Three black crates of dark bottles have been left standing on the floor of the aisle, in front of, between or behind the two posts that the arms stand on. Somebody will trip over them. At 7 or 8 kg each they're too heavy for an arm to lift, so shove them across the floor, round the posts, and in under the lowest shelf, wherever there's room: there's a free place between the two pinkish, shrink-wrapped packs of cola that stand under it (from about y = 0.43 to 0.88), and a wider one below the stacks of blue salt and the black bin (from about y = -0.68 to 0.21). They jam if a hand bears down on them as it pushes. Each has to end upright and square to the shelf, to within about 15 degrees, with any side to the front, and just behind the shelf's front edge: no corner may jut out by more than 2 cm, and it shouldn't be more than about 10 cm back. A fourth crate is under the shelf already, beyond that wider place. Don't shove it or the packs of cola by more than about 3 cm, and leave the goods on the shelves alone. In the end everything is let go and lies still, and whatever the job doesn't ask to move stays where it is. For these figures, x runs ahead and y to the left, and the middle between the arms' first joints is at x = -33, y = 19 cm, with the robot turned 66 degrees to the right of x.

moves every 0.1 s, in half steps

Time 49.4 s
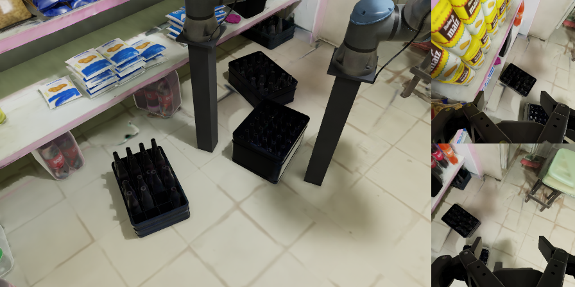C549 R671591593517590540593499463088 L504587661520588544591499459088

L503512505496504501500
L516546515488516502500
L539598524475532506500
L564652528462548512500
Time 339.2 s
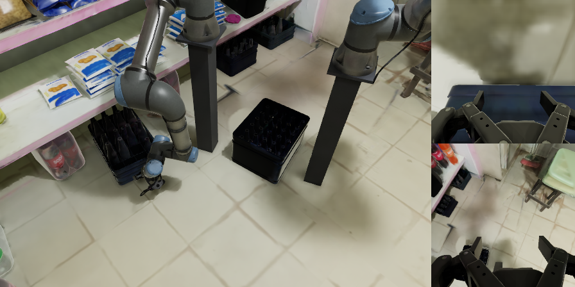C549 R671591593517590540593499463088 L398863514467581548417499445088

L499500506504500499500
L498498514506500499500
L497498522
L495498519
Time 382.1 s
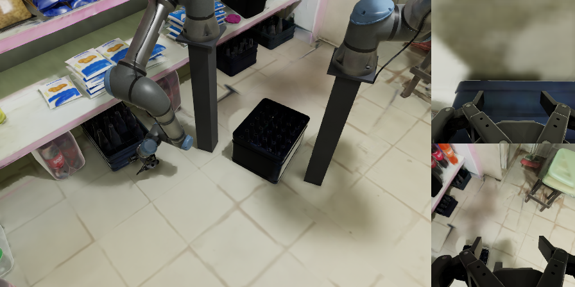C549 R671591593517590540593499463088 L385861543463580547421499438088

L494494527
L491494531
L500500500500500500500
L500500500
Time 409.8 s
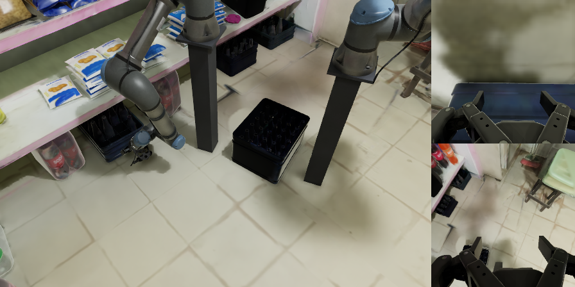C549 R671591593517590540593499463088 L372862557460579546424500434088

L495496519
L495494519
L495494519500498498500
L492492523
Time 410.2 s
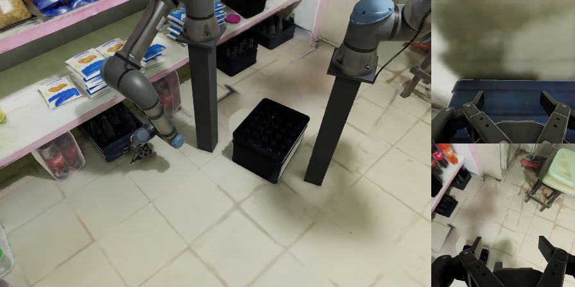C549 R671591593517590540593499463088 L372861559460580545425500434088

L490492527
L487492530
L500500500
L500500500
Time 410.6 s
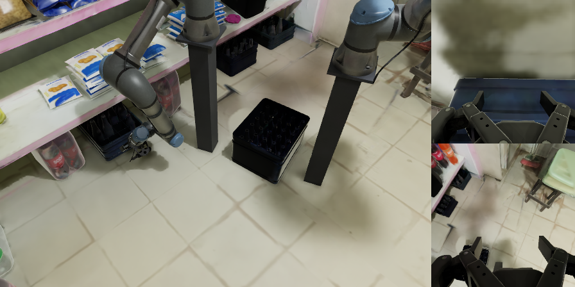C549 R671591593517590540593499463088 L372860561460580545425500434088

L519508471
L509504479
L503502494
hold
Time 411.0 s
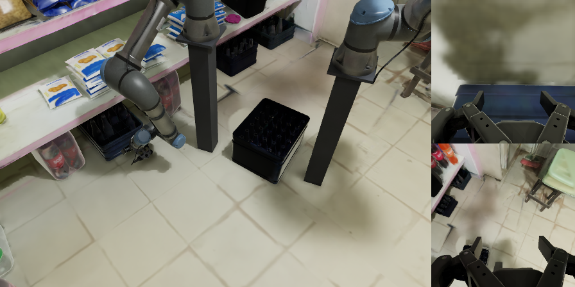C549 R671591593517590540593499463088 L373861558460579546425500434088

L495510493
L490518486500502500500
L486520484
L490508496
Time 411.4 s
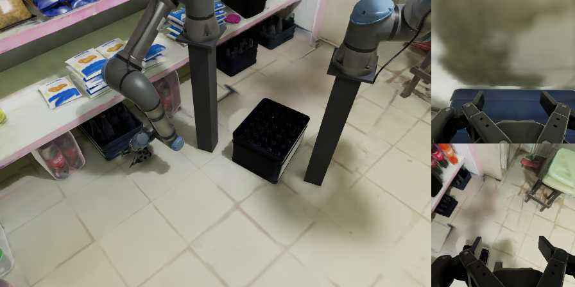C549 R671591593517590540593499463088 L372864556460579546424500434088

L494500511
L495496519
L493494519
L495494519500498500500
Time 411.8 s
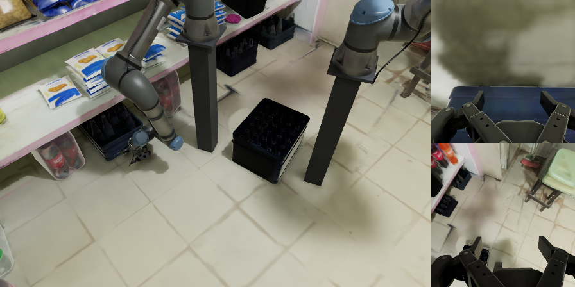C549 R671591593517590540593499463088 L371863559460579546425500434088

L495494519
L493494517
L495494519500498500500
L498496514
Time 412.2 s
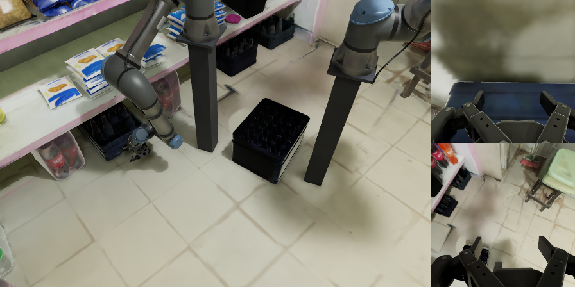C549 R671591593517590540593499463088 L370862561460580545425500433088

L496494516
L495494517
L500500500500500500500
L500500500
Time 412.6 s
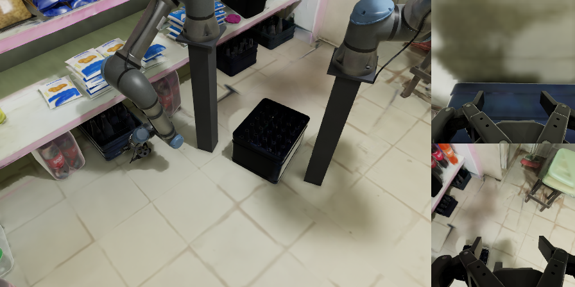C549 R671591593517590540593499463088 L370862561460580545426500433088

hold
L506500499
L499498508
L496496514504498501500
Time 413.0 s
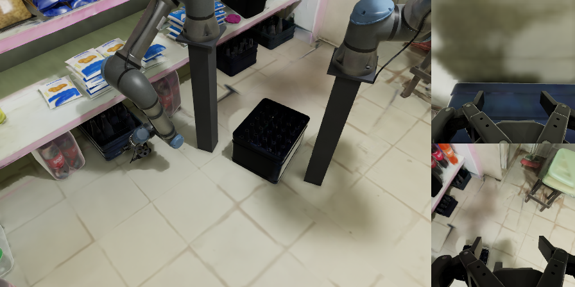C549 R671591593517590540593499463088 L371862561460580545426500433088

L493494517
L491494517
L490490523
L484494526500498502500
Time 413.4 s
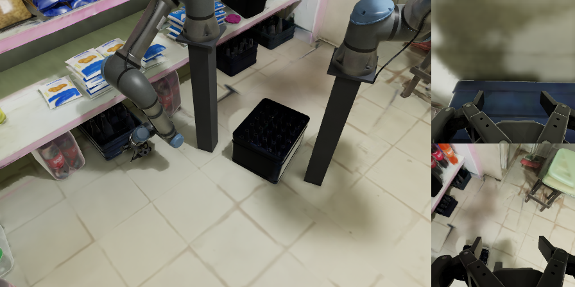C549 R671591593517590540593499463088 L371862563459580545426500432088

L500500500500500500500
L500500500
L512506478
L500502486
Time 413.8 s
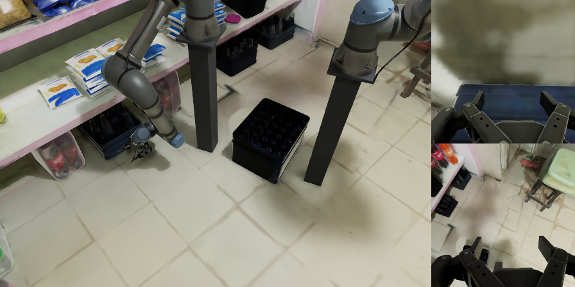C549 R671591593517590540593499463088 L372862562460579545426501432088

L500500490
L492504489
L485510479500500502500
L483512479
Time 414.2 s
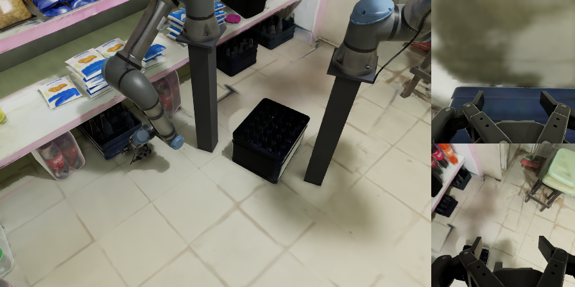C549 R671591593517590540593499463088 L370863560459579545426500432088

L490504498
L494498511
L493494517
L491494517500498500500
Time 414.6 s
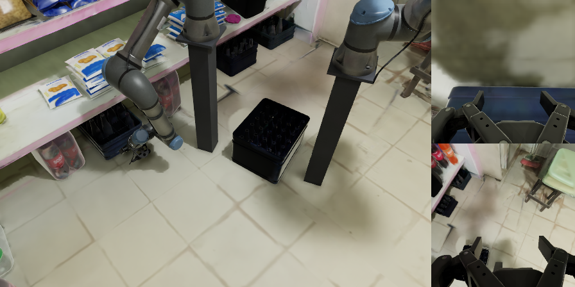C549 R671591593517590540593499463088 L369863561459579545426500432088

L491492517
L491492517
L493492517500498500500
L490492515
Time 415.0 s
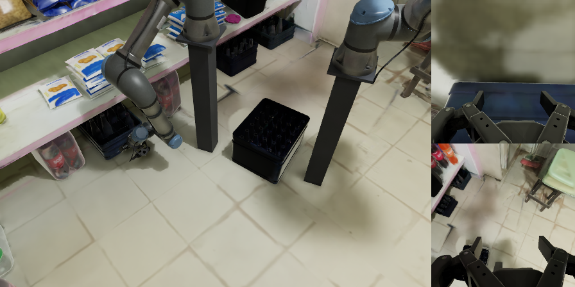C549 R671591593517590540593499463088 L368863563459580544427500432088

L500500500500500500500
L500500500
L515500492
L505500491
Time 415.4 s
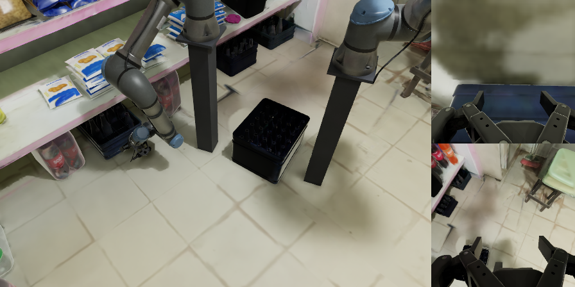C549 R671591593517590540593499463088 L370862563459580544427500432088

hold
hold
L495498505502500500500
L492494511504500503500
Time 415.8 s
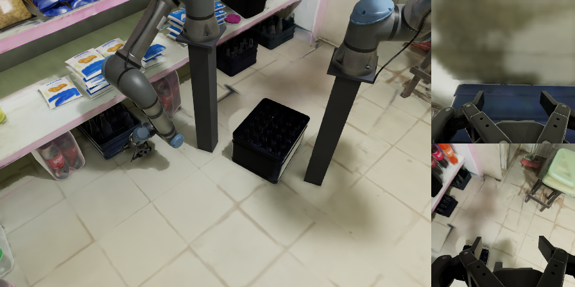C549 R671591593517590540593499463088 L370862563459580544427500432088

L491492517
L491492517
L493494519
L493494517
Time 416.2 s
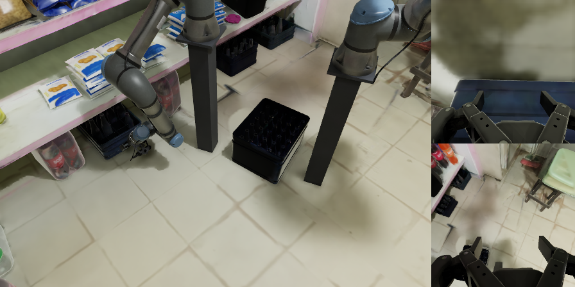C549 R671591593517590540593499463088 L369861566458579545427501432088

L500500500
L500500500
L507504483
L502502488
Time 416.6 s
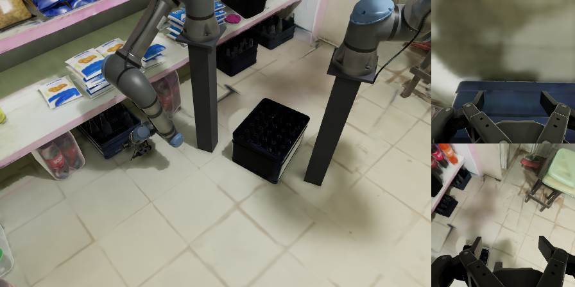C549 R671591593517590540593499463088 L370861565458579545427501432088

L503502494
L493508493
L488514486498500500500
L485518479
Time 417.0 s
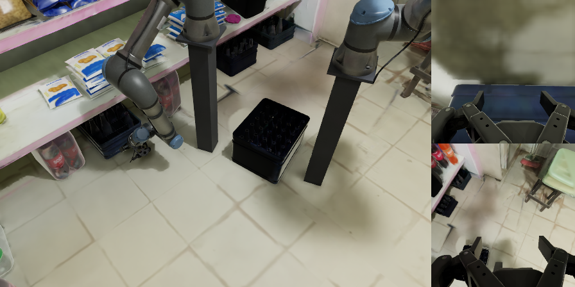C549 R671591593517590540593499463088 L369862564458579545427500432088

L489510494
L491500507
L493494517
L491494517
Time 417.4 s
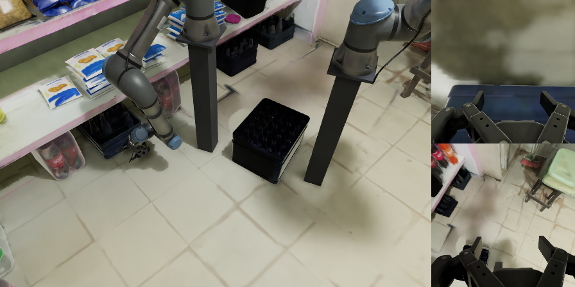C549 R671591593517590540593499463088 L367863564458579545427500432088

L490494515
L490492515500498500500
L500500500500500500500
L500500500
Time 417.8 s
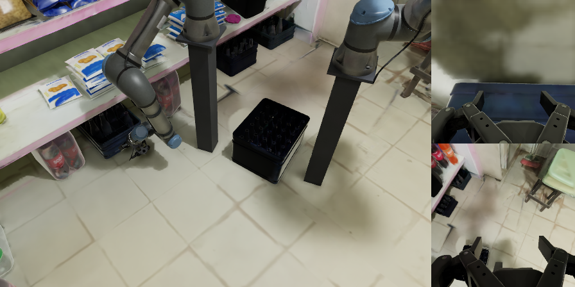C549 R671591593517590540593499463088 L368863566459579544427501431088

L506506485
L500504488
L503502492
L499498508
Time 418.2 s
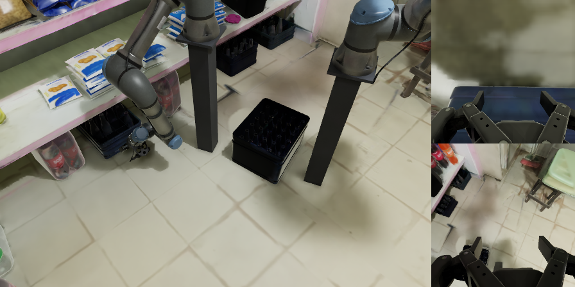C549 R671591593517590540593499463088 L368864564459579545427500432088

L496494514502500500500
L491492517
L491492517
L488492514
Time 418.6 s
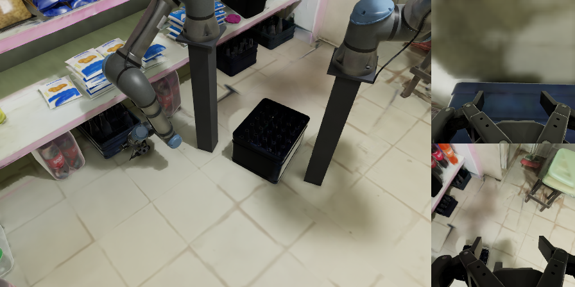C549 R671591593517590540593499463088 L368863567459579545427501432088

L500500500
L500500500
L499498504
L506500499
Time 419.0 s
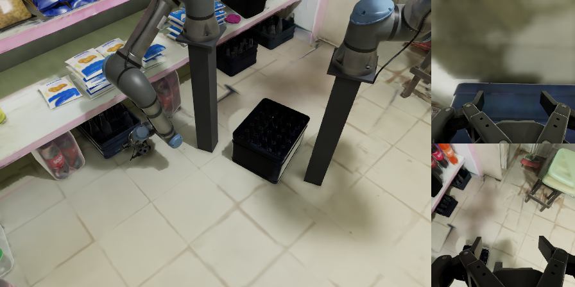C549 R671591593517590540593499463088 L369863566458579545427501432088

hold
L493504491
L487506482
L483506479
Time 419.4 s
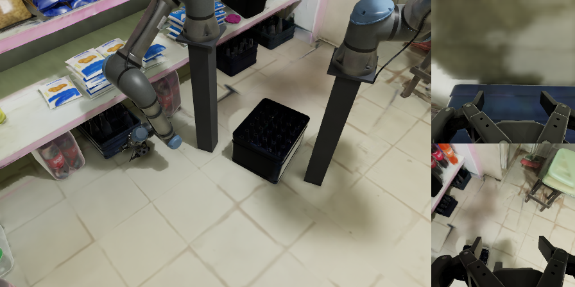C549 R671591593517590540593499463088 L367863565458579545427501432088

L489500494
L491496507
L490494515
L490492515
